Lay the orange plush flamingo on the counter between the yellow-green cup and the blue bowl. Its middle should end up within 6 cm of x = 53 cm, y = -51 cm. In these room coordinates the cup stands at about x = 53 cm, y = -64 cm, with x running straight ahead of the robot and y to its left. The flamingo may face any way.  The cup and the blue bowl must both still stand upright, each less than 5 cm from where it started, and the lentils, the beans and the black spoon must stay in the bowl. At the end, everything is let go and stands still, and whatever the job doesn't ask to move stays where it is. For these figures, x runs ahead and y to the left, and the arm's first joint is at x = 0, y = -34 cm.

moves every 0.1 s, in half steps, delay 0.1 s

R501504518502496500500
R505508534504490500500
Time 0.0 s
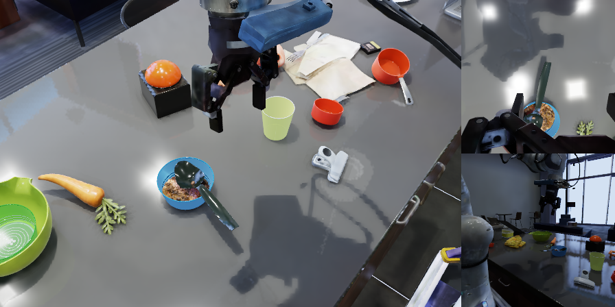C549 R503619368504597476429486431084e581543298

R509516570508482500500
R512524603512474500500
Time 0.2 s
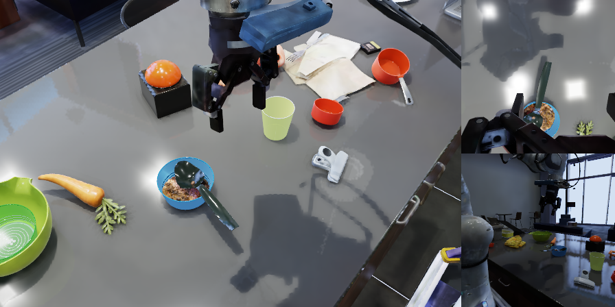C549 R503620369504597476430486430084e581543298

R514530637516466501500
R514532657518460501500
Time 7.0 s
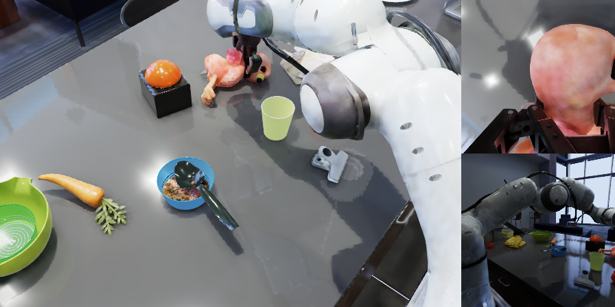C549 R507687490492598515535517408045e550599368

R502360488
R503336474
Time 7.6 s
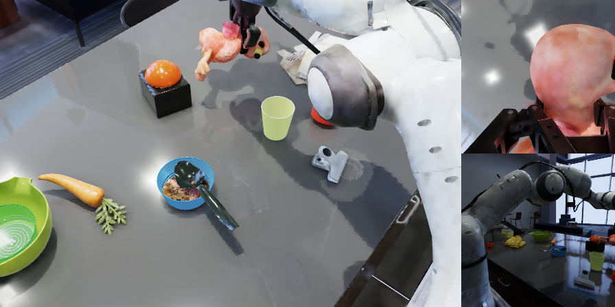C549 R505664486490598515535517408045e551589364

R521458469500498494490
R521472479502498494490
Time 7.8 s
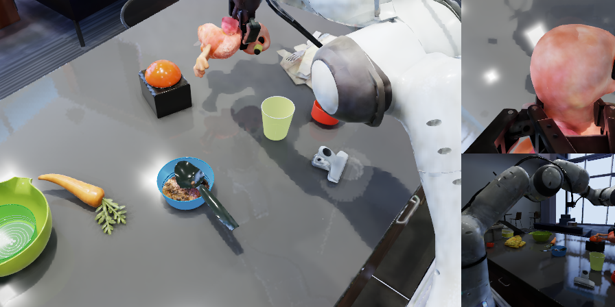C549 R505660484490599514535517408045e551585362

R519474487502498494490
R516472493504498494490
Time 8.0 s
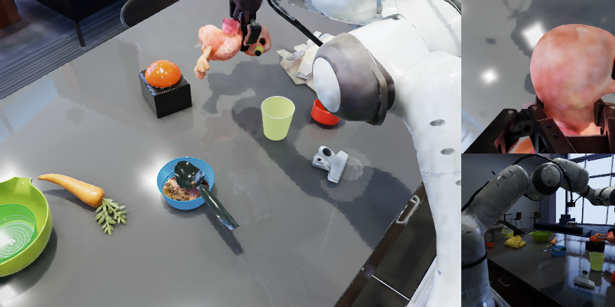C549 R505661483490599513535516408045e552584361

R514466495504498494490
R512468496504498496490
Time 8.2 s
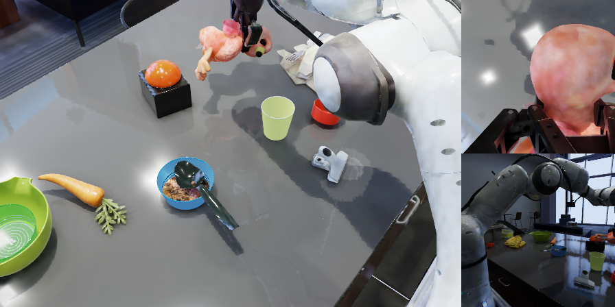C549 R506661482491599513536515408045e552584361

R508474494
R508488496
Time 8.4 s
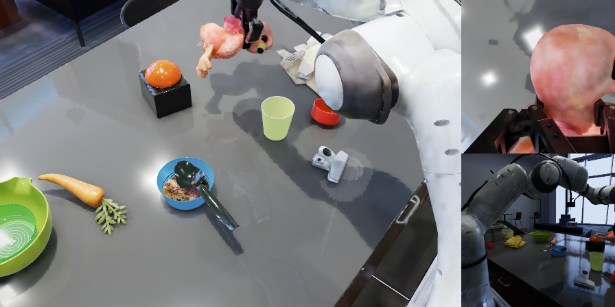C549 R506658482492599514536516408045e552582360

R506500498
R504508502
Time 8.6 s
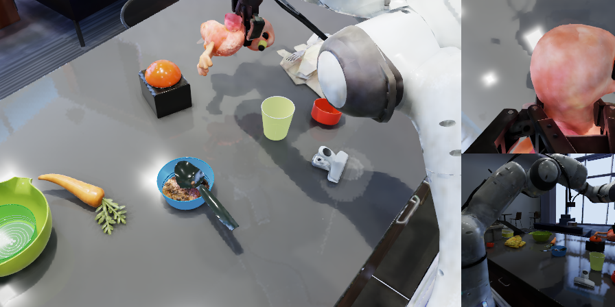C549 R507656481492599514536516408045e552580359

R500508506
R498506508
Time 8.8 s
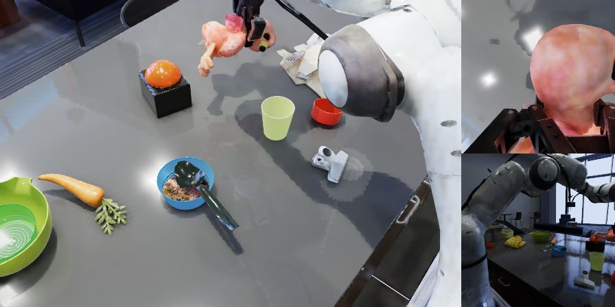C549 R508656481492599514536516408045e552580359

R496502508
R496502508
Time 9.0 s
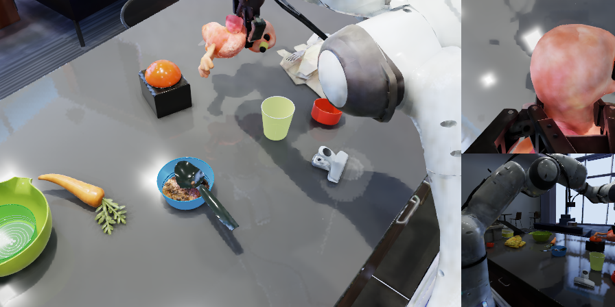C549 R508657481493599514536516408045e552580358

R498502508
R498502508
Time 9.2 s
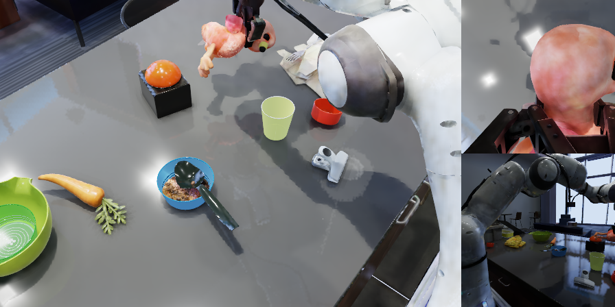C549 R507657481493599514536516408045e552580358

R498502506
R498502506
R498502496502504500490
R499502484502510500490
R500502462500522500490
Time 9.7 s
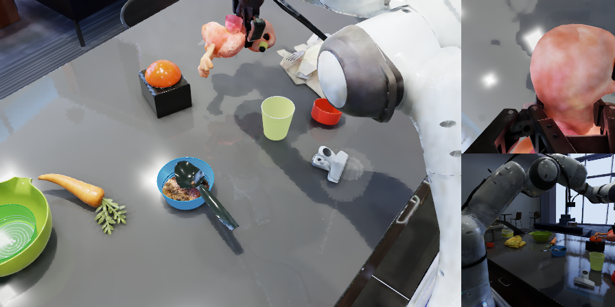C549 R507657482493599515536517408045e552580358

R503500438498532500490
R508494410498542500490
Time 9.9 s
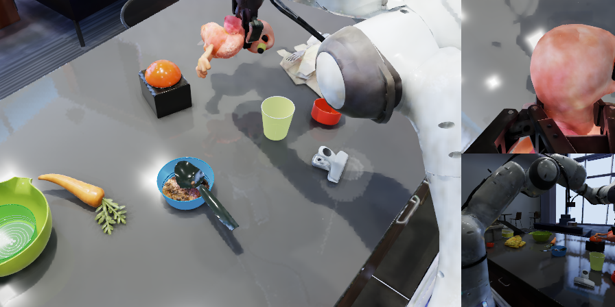C549 R507658481493598516532517407044e551579358

R513486388498548500490
R517484373498554500490
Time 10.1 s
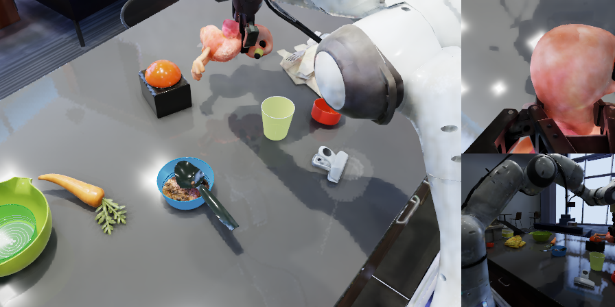C549 R506659478495598517522518404044e550576355

R520484365496554502490
R522486363496556502490
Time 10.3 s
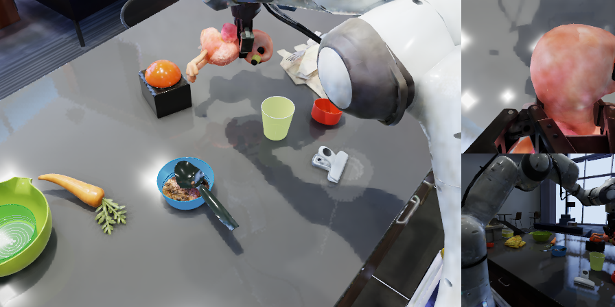C549 R506658471498598518509518402044e550571350

R522490365498554502490
R521492367498554502490
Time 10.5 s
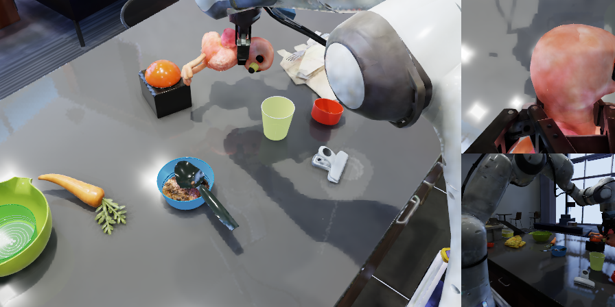C549 R506658464500598517496517402044e550566344

R521494369498554502490
R521496369498554502490
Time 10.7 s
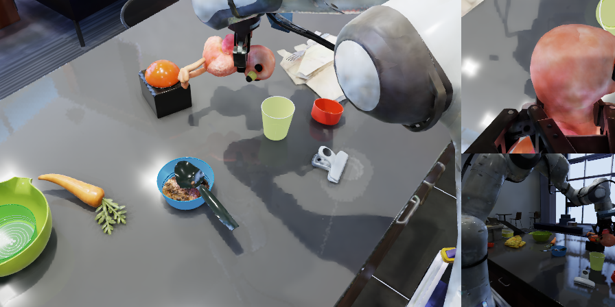C549 R506658456503598517483518403044e551562339

R521498371500556502490
R519502373500556504490
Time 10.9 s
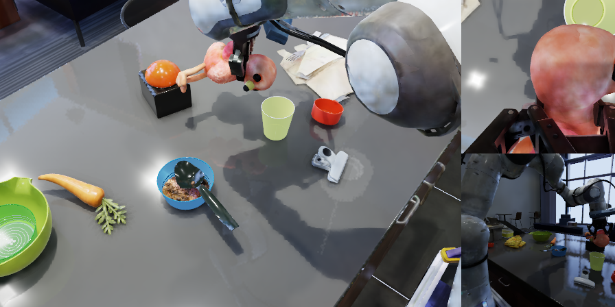C549 R507658449505598517470517406044e553558334

R517506375500554504490
R519512377500554504490
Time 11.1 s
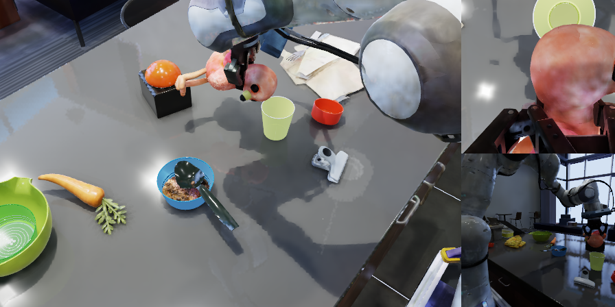C549 R507659442508598516457518411044e554555330

R519516379500554504490
R519524383500552504490
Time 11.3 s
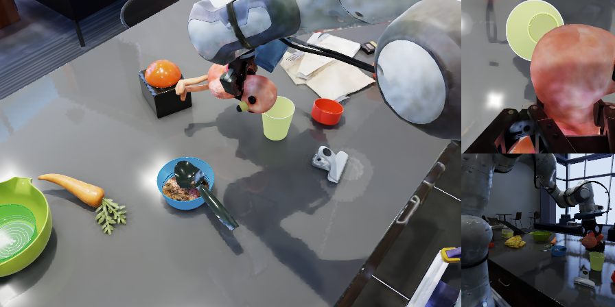C549 R508660434509598515445518418044e556553327

R519530387500548502490
R518540395500534502490
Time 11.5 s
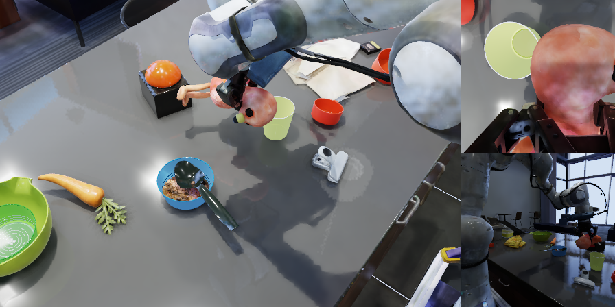C549 R508663427511598513435518426044e557552324

R516548403500520502490
R515560415502510504490
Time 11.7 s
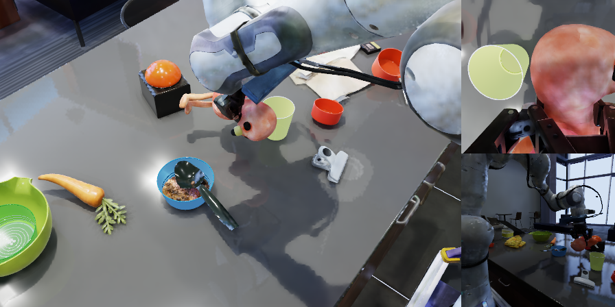C549 R508666421513598512429518432044e558551322

R515568423502506504490
R515568437
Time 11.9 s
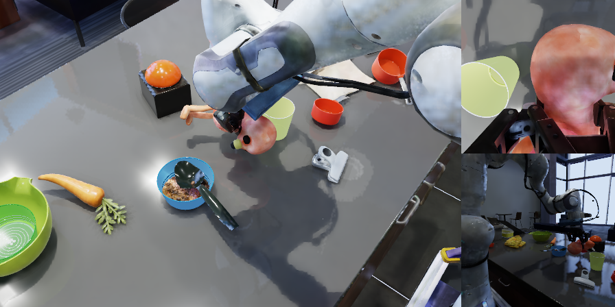C549 R508672417512598513428518433044e558550321

R514564449
R509554464
